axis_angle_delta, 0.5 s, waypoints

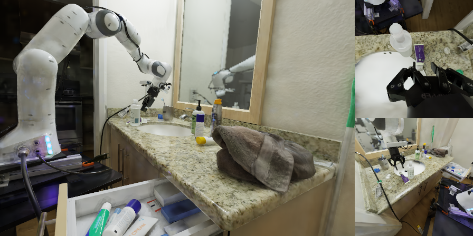R 582 43 88, -41 22 -88, 45 89 1, 55. Camera -221 -821 208, 80 58 -14, 59 -80 6

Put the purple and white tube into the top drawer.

position: 0.3 -0.4 -7.2; rotation: -0.72 0.13 0.68 1.0
